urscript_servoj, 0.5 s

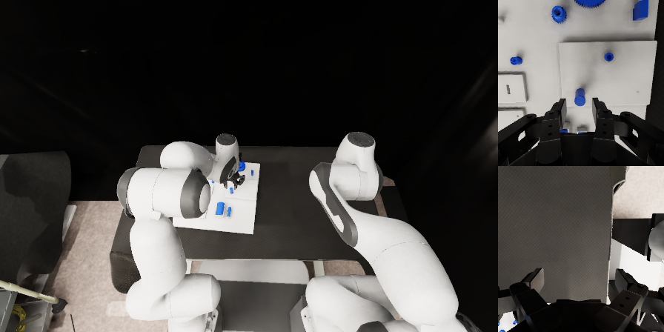R joints -1 -41 0 -154 0 111 45, 320 -251 308, -3 1 -100, -100 1 3, 85. L joints 5 19 -18 -131 11 148 -60, 518 124 84, 0 0 -100, -10 -99 0, 33. Camera -154 41 1202, 57 0 -82, 0 -100 0
servoj([-0.0127, -0.7193, -0.0005, -2.6925, 0.0068, 1.9428, 0.7850]) # right
rq_move(0) # right
servoj([0.0910, 0.3258, -0.3175, -2.2808, 0.1898, 2.5800, -1.0554]) # left
rq_move(157) # left

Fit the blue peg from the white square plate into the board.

servoj([0.0712, 0.3771, -0.2937, -2.2766, 0.2202, 2.6285, -1.0795]) # left
rq_move(153) # left
